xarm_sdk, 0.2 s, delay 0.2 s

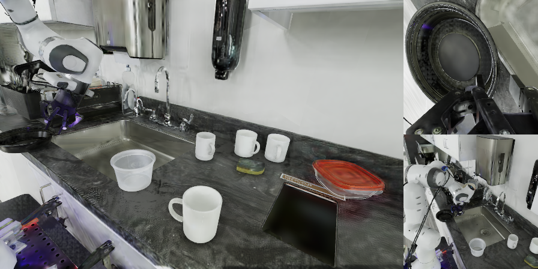R 314 349 207, -38 30 -87, 66 -57 -49, 34. Camera 24 -474 499, 79 49 -37, 55 -83 7
arm.set_servo_cartesian([313.7, 349.3, 206.7, -151.0, 0.9, 49.7])
arm.set_gripper_position(341)

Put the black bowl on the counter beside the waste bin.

arm.set_servo_cartesian([309.9, 356.1, 182.0, -152.2, 0.0, 49.3])
arm.set_gripper_position(336)
